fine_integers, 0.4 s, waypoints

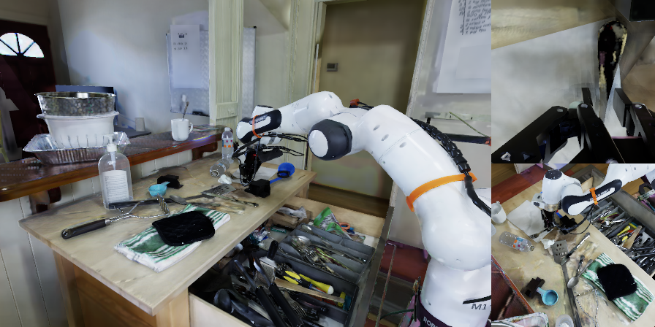R 794 -262 19, 24 1 -97, -2 100 0, 28. Camera 15 626 464, 64 -71 -30, -74 -67 2
79372,-26177,1877,-354,29024,37,2801

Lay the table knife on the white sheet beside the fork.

77167,-24522,9562,-618,29023,36,2793
